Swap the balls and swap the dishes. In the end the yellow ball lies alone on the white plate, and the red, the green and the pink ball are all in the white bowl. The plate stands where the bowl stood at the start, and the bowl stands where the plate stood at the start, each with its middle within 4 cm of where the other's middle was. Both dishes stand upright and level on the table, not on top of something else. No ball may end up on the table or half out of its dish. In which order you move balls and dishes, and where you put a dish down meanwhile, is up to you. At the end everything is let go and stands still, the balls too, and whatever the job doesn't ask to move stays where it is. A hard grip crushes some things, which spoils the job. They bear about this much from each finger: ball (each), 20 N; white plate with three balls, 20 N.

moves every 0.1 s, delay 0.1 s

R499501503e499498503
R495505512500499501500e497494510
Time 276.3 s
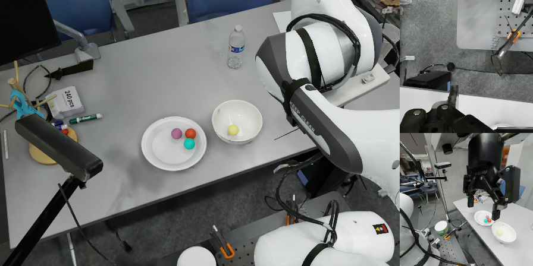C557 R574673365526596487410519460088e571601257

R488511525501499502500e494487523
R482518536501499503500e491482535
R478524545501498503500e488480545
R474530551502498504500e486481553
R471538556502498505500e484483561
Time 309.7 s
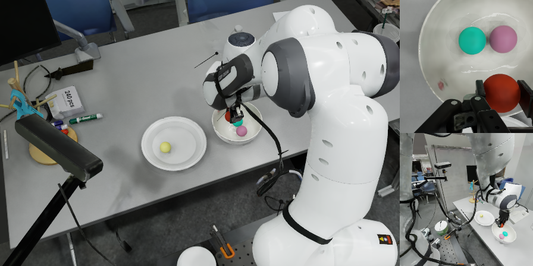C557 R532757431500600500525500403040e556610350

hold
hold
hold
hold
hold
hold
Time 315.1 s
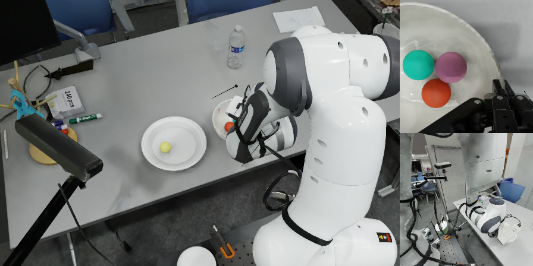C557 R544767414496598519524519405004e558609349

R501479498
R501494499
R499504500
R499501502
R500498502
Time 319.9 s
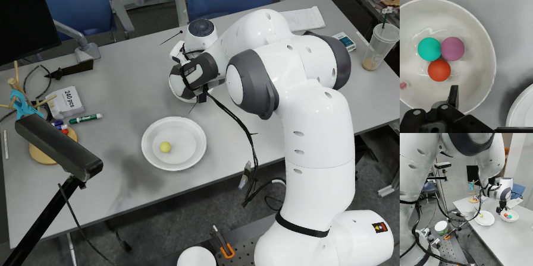C557 R503755457496598519524519405088e542622359

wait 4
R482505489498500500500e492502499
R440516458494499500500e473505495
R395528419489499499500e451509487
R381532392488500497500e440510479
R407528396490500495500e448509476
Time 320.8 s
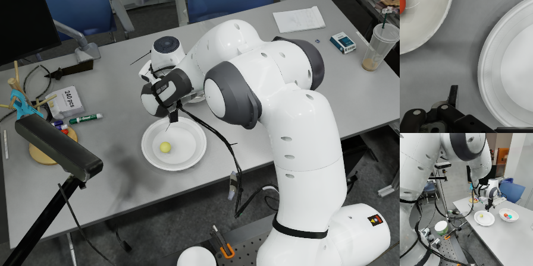C557 R472763433496600508526508404088e531624356

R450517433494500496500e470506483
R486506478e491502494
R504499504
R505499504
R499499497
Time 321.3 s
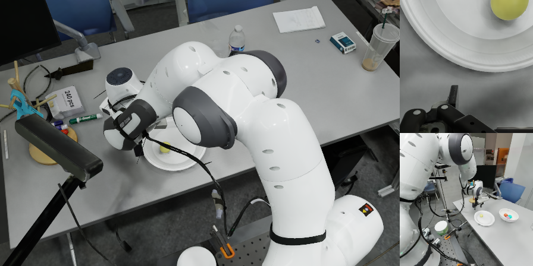C557 R453769411500600500526500403088e518627350

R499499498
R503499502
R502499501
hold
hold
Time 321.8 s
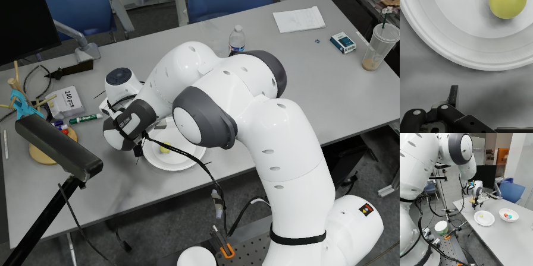C557 R453769410500600500526500403088e518627350

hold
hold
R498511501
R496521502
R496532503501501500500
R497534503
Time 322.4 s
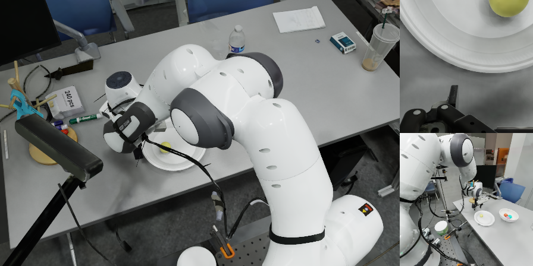C557 R452774410500600499526499403088e517629351

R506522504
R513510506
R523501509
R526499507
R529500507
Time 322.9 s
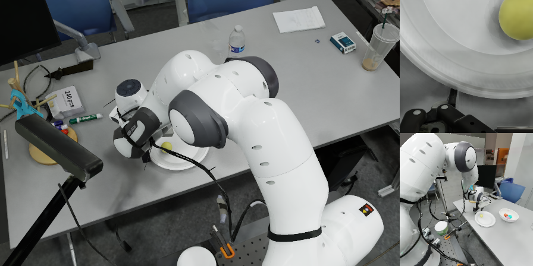C557 R459782413501600500525500403088e517634355

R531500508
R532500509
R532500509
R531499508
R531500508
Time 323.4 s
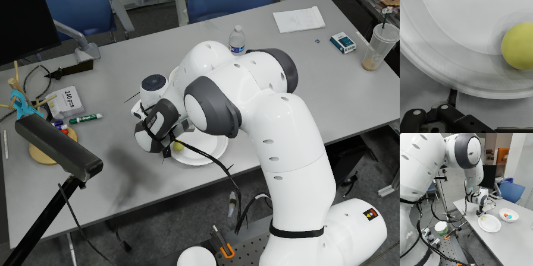C557 R476782417501600500525500403088e525630357

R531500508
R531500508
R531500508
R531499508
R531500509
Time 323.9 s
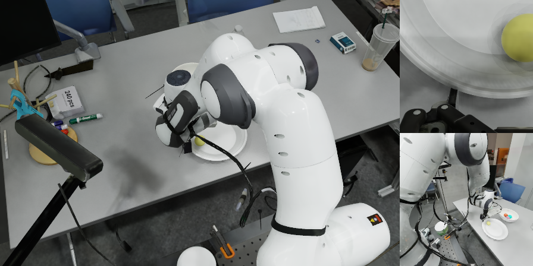C557 R493782421500600500525500403088e533628360

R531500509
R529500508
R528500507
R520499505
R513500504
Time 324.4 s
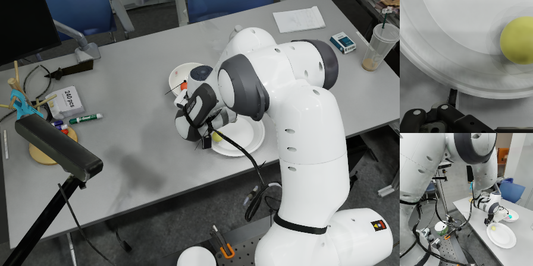C557 R509782425500600500525500403088e540626361

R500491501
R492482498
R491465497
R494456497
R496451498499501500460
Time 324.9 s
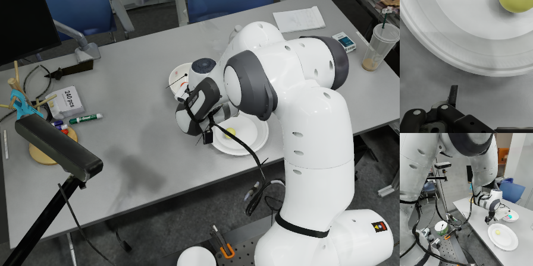C557 R508773425500600501525501403088e542621358

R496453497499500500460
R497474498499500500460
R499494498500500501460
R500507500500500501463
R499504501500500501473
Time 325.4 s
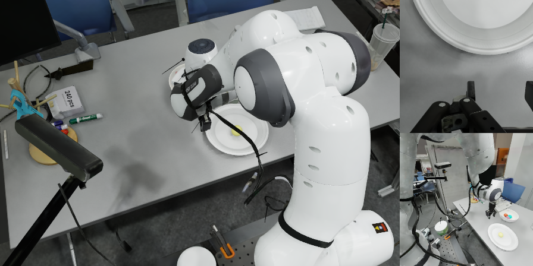C557 R507758424500600500525500403052e545611349

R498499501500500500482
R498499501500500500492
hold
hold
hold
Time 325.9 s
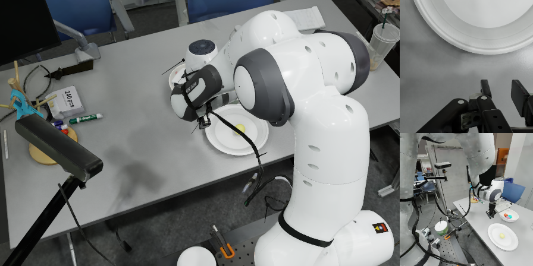C557 R507758425500600500525500403029e545611350

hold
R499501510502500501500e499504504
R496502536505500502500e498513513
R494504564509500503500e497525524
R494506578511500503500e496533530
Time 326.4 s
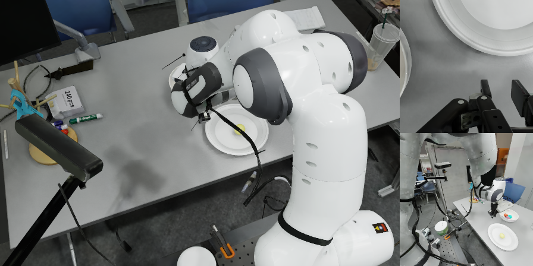C557 R506758434498600506524506403029e545614352

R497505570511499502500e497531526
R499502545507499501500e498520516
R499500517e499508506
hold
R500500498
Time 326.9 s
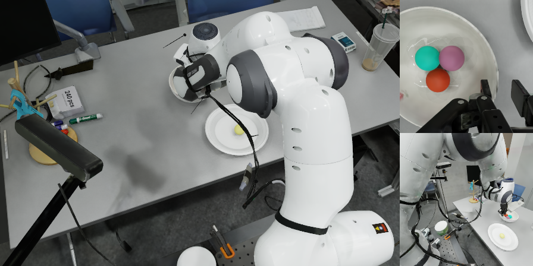C557 R505759459495598518524519405029e543625361

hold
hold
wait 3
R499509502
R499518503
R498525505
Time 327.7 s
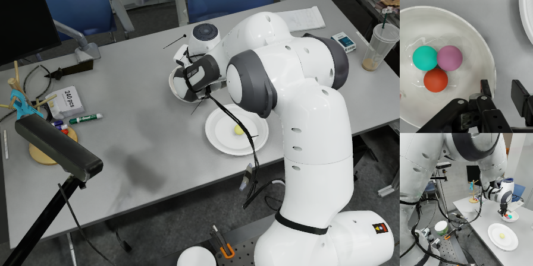C557 R505761458495598518525518405029e543625362

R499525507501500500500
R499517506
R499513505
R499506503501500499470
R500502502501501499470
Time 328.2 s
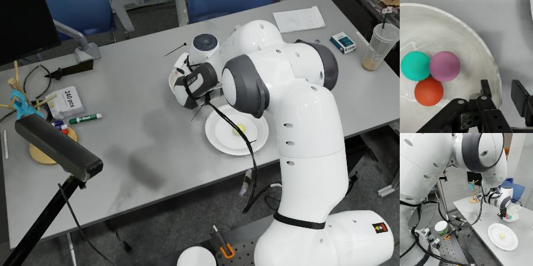C557 R504770460495598518525519405028e542632366

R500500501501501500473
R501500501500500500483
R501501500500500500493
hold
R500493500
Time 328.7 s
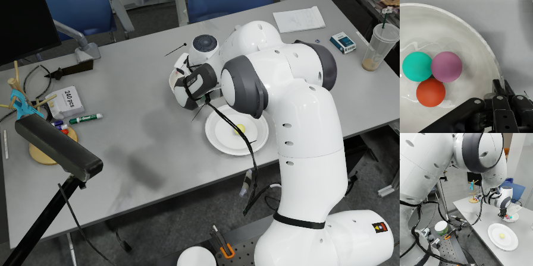C557 R505771460495598519524520405004e542632366

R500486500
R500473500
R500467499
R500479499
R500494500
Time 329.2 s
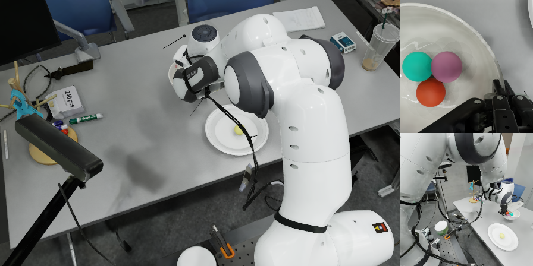C557 R504760460495598519524520405004e543627363

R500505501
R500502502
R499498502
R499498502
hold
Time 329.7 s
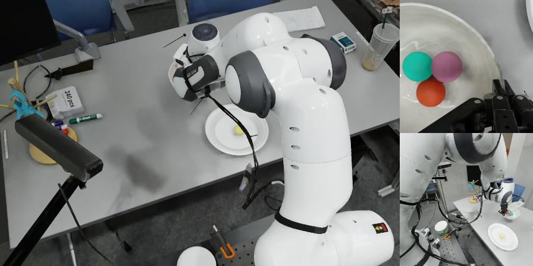C557 R504760460495598519524520405004e543626362

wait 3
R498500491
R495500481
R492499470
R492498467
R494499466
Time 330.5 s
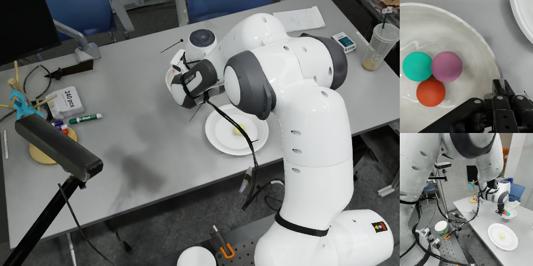C557 R502760452495598518524519405004e542622359

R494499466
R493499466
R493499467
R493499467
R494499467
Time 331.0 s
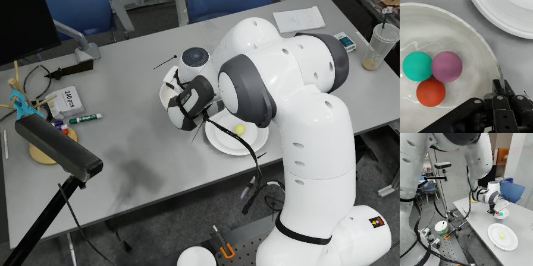C557 R497760434495598518524519405004e539615352

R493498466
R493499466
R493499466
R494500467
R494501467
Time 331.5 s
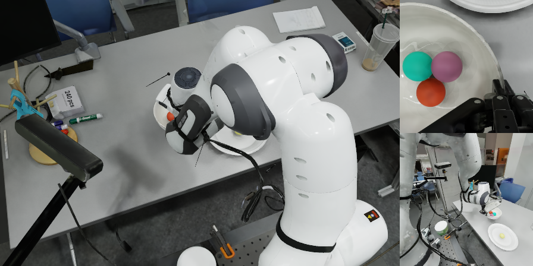C557 R493760417495598519524519405004e535610344

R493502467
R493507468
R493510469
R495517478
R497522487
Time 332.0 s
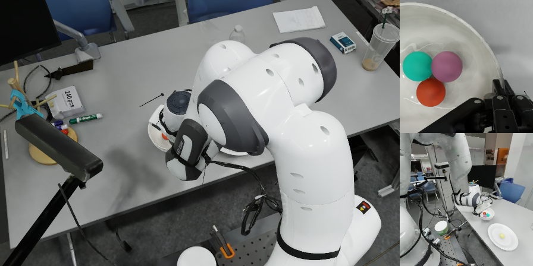C557 R489764400495598519524519405004e529609338

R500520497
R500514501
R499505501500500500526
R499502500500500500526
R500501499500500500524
